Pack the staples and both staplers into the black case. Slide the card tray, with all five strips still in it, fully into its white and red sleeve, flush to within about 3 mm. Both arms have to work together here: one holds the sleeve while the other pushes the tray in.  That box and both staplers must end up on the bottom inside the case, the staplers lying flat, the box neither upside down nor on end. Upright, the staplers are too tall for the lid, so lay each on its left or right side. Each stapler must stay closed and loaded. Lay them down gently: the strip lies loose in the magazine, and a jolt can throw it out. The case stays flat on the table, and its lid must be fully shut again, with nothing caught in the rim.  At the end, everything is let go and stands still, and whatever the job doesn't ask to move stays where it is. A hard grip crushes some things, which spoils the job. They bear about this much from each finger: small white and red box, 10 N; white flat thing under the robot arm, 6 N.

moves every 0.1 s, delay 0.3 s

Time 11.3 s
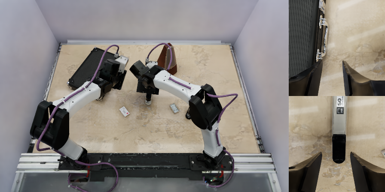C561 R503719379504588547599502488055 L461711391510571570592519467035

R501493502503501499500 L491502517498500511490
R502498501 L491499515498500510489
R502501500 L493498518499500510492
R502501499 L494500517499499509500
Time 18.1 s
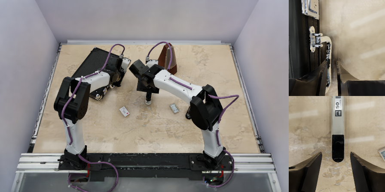C561 R503716380506586550599501486055 L459735405509582557590517460016

L508499493495502496500
L508499493495502496500
L508499493495502496500
L508499494496501497500
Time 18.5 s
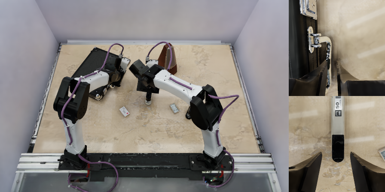C561 R503716380506586550599501486055 L459735405511582556590515460016

L507499495497501498500
L505499497
L503499500
L501498501
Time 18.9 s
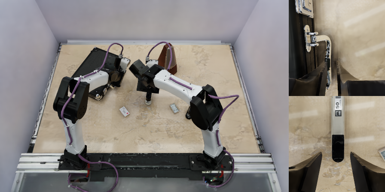C561 R503716380506586550599501486055 L460735403514584553590511458016

L501498502
L501498502
L501498503
L501498503
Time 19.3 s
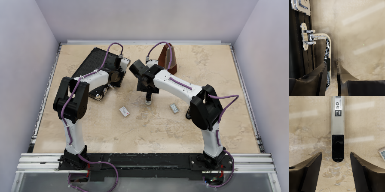C561 R503716380506586550599501486055 L460736403515585551590510458016

L501498503
L501498503
L501498503
L501498503
L501498503501500500495
L500498503502500500495
L500499502502500500495
L501499502501500500495
L501499502501500500495
L502500501501501500495
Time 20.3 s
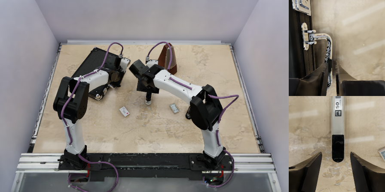C561 R503716380506586550599501486055 L460735403514585551590510459012

L502500501501501499495
L502499501501501499495
L502500501501501499495
L502500501501501499507
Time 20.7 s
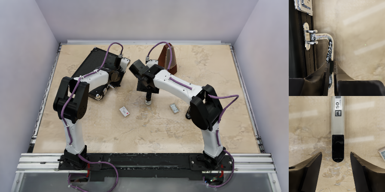C561 R503716380506586550599501486055 L459735403514585552591511459008

L502500501
L502500501
L502500501
hold
hold
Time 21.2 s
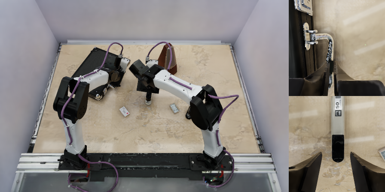C561 R503716380506586550599501486055 L460735403514584552591510459008

hold
R501515499495501500500 L498493502
R502530499491502501500 L496486504
R501532498491501501500 L496485505
R502536499491501501500 L494471505
R501535500492501503500 L493456505501500501500
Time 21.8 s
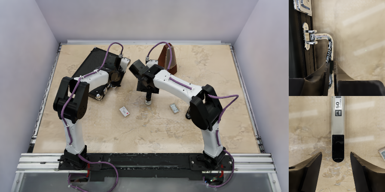C561 R503718380506588548599500487055 L460735403515584552590510459008

R500529500494501503500 L489442506503500505500
R501527499495501502500 L486432507505500508500
R502519498496501501500 L483432508507499510500
R501512499 L479429510510499512500
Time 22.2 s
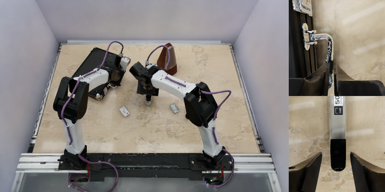C561 R503727380506591540599499486055 L460732403514585550590509458008

R502509499 L476429510511499514500
R502507500 L477434510511500514500
R503507500 L473430512511500515500
R503507500 L471428513511500516500
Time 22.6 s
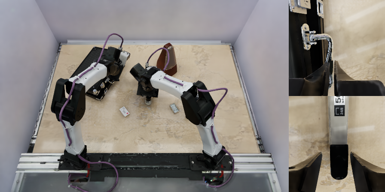C561 R503730379506593537599499486055 L458721404509585552589516458008

R503506500 L472432512511500514500
R502505499 L468432512511500515500
R501503499 L464433511511500515500
L464435510511499514500
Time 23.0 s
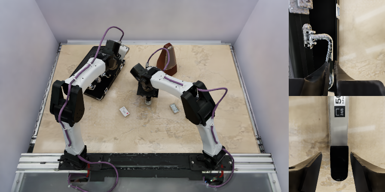C561 R503731379506593537599500486055 L453709407500583556587528459008

L459434512511499515500
L454433514512498516500
L458441512511498514500
L460446510510497514500
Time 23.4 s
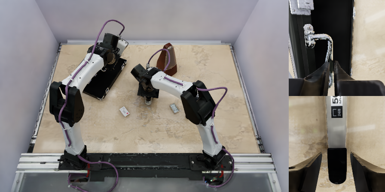C561 R504732379506593537599500485055 L450700410495581559583536458008

L456449510510497515500
L449445513510497517500
L448446513510497517500
L442448515511496518500
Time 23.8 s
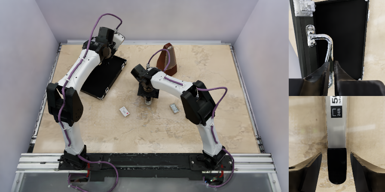C561 R503732379506593537599500485055 L444692413490577563580544459008

L441453515510496519500
L445459513508497518500
L440460516509496518500
L437463517509496519500
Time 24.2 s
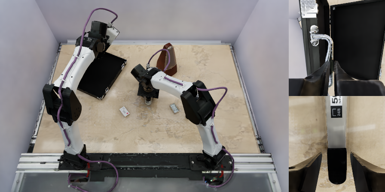C561 R503732379506593537599500485055 L435684418483571569575554462008

L442469515508495518500
L440474515505495514500
L441479515503494511500
L443482514502494509500
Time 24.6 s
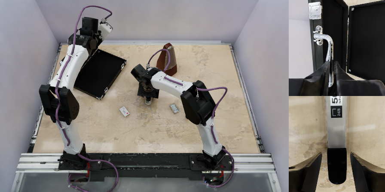C561 R503732379506593537599500485055 L424677424477563574568564466008

L447486512501495507500
L455490508501495505500
L461492506500495504500
L465493504500495504500
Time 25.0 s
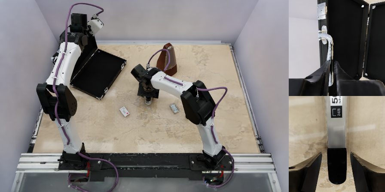C561 R503732379506593537599500485055 L412675429473560576564569468008

L468493502500495504500
L471494500499495503500
L473494499499495503500
L473495499499495503500
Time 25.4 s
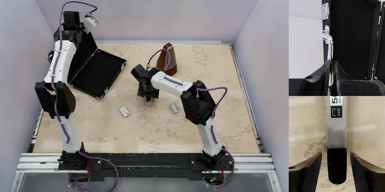C561 R503732379506593537599500485055 L406674432473559576563570468008

L474495499499495503500
L474495498499495503500
L476495498499495502500
L479495496499495502500
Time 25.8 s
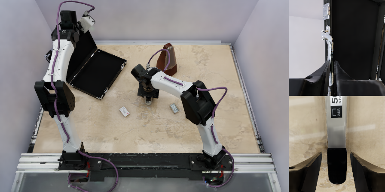C561 R503732379506593537599500485055 L403675434472559576563571468008

L482495495499495502500
L483494494499495502500
L483494494499495502500
L483495494499495502500
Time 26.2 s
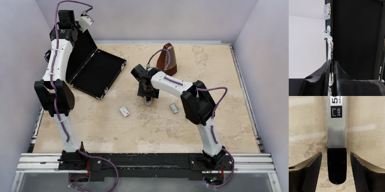C561 R503732379506593537599500485055 L401675435472559576563571469008

L484494494499495502500
L486494493499495502500
L489494493500496502500
L492494494500497502500
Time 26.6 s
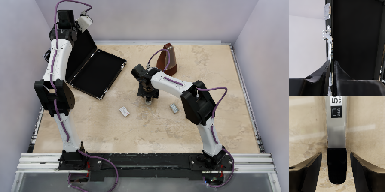C561 R503732379506593537599500485055 L400675435472559576563571469008

L496494496501498502500
L498494497
L500494498
L500494498
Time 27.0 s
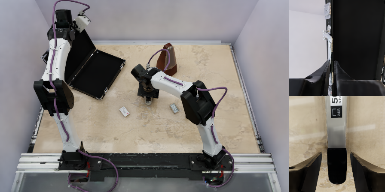C561 R503732379506593537599500485055 L397675434469560574564571470008

L501494499
L501494499
L501494499
L501495499
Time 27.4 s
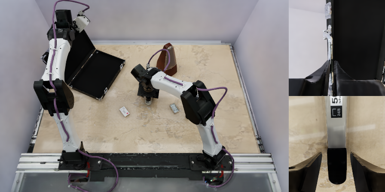C561 R503732379506593537599500485055 L397675434468560574564571470008

L501495499
L502495499
L502495500
L502496501
L502496502
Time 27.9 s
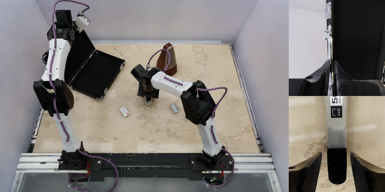C561 R503732379506593537599500485055 L396675433468560573564571470008

L502496502
L502497502
L502497502
L502498502
L501498502
L501498502
L502499502
L501499502
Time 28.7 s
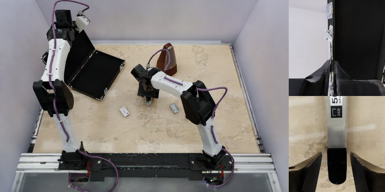C561 R504732379506593537599500485055 L396674433467559574563572471008

L501499502
L501499502
L501499502
L501499502
L501499502
L501499502
R500499500500500500460 L501499502500500500515
R500500500500500500460 L501499502500500500515
R499499500500500500460 L501500500500500500512
R499499501501499501476 L500509497497499499500
R499499501501499501476 L500515495495499498500
R499499501500500501476 L500519496494499498500
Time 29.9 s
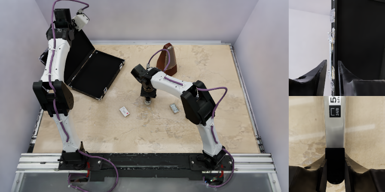C561 R504732379506593537599499485025 L396670434467555577562574474021

R499489501 L505514494494499498500
R499479500 L511508492494499498500
R499468500 L515501491495499498500
R498458501 L518493491497499499500
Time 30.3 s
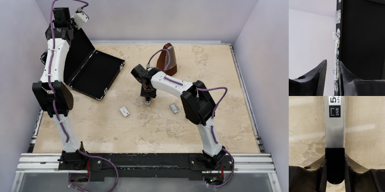C561 R504732379506593537599499485025 L396669434467555577562574474021

R492455506504500506490 L528492488
R489457508506501510490 L535497483
R487461507506501513490 L541498478498499498500
R483465509507502517490 L543502475497498495500
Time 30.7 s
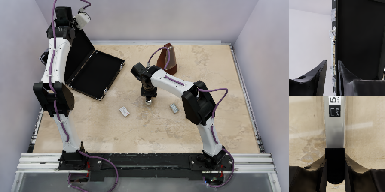C561 R504727379507594534599498485025 L401668432467557576562573471021

R479471512508503521490 L541507475495497493500
R477477515509504523490 L538514477493496491500
R474481517509505526490 L537525478490495487510
R469481520510505528490 L538528479488495484510
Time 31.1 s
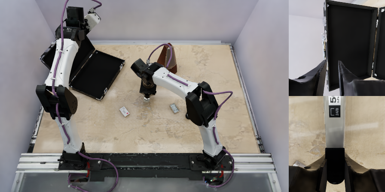C561 R501721378499593536599507485025 L415665427470557577563572470021

R470479521511504526490 L531525484490495485507
R466475523513504529490 L533532487488495482507
R463472525514505532490 L536545488484496480507
R468470524513504528490 L529544491485497483505
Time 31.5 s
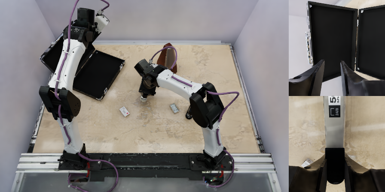C561 R498723379485591538596523481025 L426666421475564573571563468031

R465468526514504530490 L533545490484498482507
R462465527515504533490 L536544487484498480506
R468466524514503529490 L531535491487498483505
R466464524514504531490 L536539490486499482506
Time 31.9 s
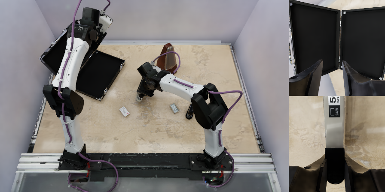C561 R492724381472586542589540479025 L433673418484573566580549465039

R463459527515504533490 L539541489485499480506
R467459526515503529490 L532535490487499483505
R466458526515503531490 L535539489485499482507
R464457527516503534490 L538543487483498480507
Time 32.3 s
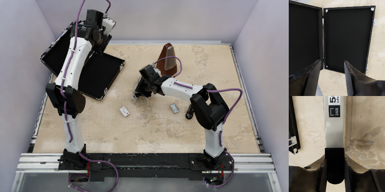C561 R487725383459578547579556477025 L441679416495580560587533463048

R469461524514503529490 L532541489484499484505
R468464523514503531490 L536545486482499482507
R466466524515503532490 L539548484481499480506
R471472520513502528490 L533543485483499484500
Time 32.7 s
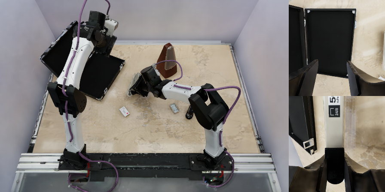C561 R481722386447565554566572478025 L449683415508583555591516463055

R472475517512502527490 L535543487484499483507
R473471516512501527490 L534538490486499484506
R471466516514501528490 L534538490486499483505
R476466513513500524490 L527532492488500487500
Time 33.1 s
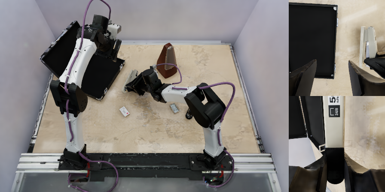C561 R476722389439553560552583479025 L456690411519587546593500463062

R481468509512499519490 L525529493489500488506
R485468505510498515490 L523528494490500489506
R486469504510498513490 L522530493489500490505
R487472503509498511490 L521530492489500491500
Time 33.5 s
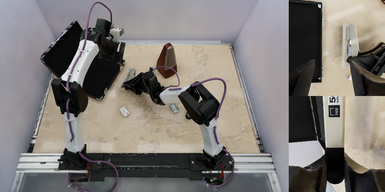C561 R472722393435542564539590480025 L462694410529586541592486464068

R488475502509498510490 L520527493490500492500
R489477502508498509490 L518528493490501492500
R491480502507498508490 L517528492490501493500
R494483503506499506490 L517528492490501493500
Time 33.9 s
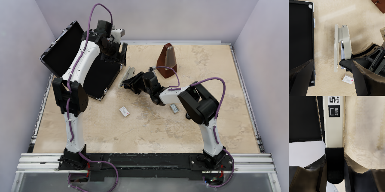C561 R471719394434537565535592483025 L466697409534585539591479465072

R497485504505500504490 L515526493490501494500
R498488503504500503490 L513524493491501495500
R499492503503500502490 L510523494492501497500
R499495502 L509522494492501497500
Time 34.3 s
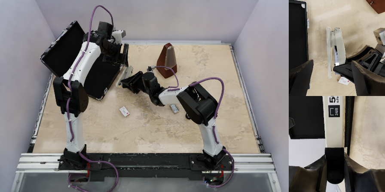C561 R469716393431532565531594487025 L468698408538585537590474466072

R500497501 L508522494492501498500
L508523493492501498500
L506521494493501498500
L504515495495500499500
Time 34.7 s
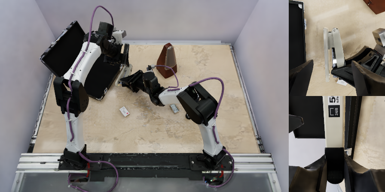C561 R469714394430528566528595489025 L469699408540584536590472466072

L502505498
L501498500
L501496501
L500497500
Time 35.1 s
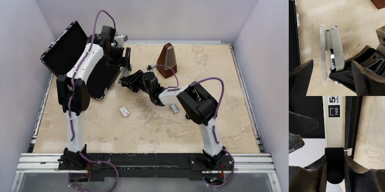C561 R469714394430528566528595489025 L471705407541586530589469468072

L499497500
L499497500
L499497500
L499497500
L499497500
L499497500
L499497500
L503506500
L506512500
L506515500
L507513502502501500500
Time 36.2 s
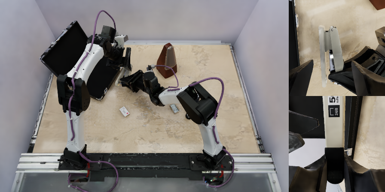C561 R469714394430528566528595489025 L471705407541586530589469468072

L506509505
L505508505
L504507504
L504507504
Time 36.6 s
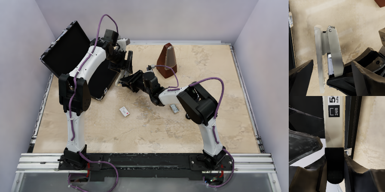C561 R469714394430529565529595489025 L473711406542586529589468467072

L503504504
L502505503
L501507502
L500508501
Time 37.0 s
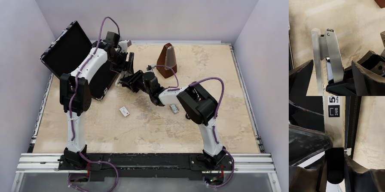C561 R469714394430529565529595489025 L475713406542586529589468466072

L500504502
L500501503
L500500503
L499501502
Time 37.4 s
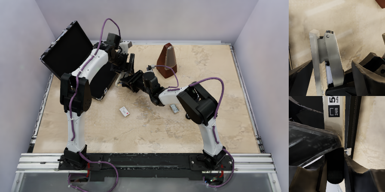C561 R469714394430529565529595489025 L475715406542586529588468466072

L499501502
hold
hold
hold
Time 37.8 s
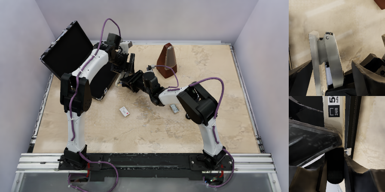C561 R469714394430529565529595489025 L475715406542585530589468466072

hold
hold
hold
L499500500500500500495
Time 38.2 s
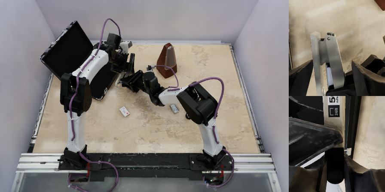C561 R469714394430529565529595489025 L475715407541586531589469467072

L497501500500500500495
L497501501500500500494
L497500501500500500494
L498498502500500500495
L498498502500500500494
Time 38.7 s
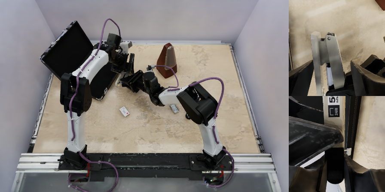C561 R469714394430529565529595489025 L475716406541586531589469467068

L498498502500500500494
L498498502500500500494
L498498501500500500494
L499498501500501500494
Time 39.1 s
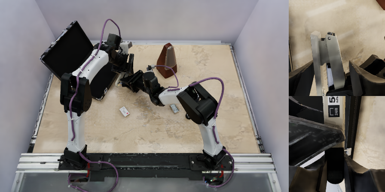C561 R469714394430529565529595489025 L475716406541586531589469467059

L500498501500501500494
L500498501500501500494
L500499501500501500494
L501500501500501499494
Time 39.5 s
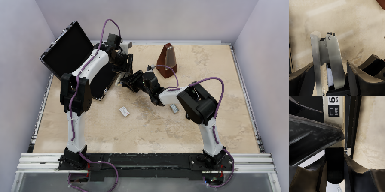C561 R469714394430529565529595489025 L475715406541586530589469467052

L502500500500501499494
L502501500500501499495
L502501500500501499495
R500501500500500500540 L502501500500501499507
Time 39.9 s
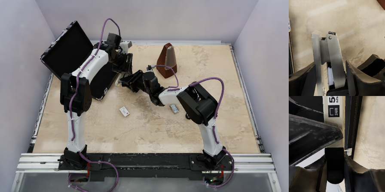C561 R469714394430529566529595489025 L475715407540586531590470467049

R500501500500500500540 L502501500
R500501500500500500537
L501501498
L501502498
L500502498
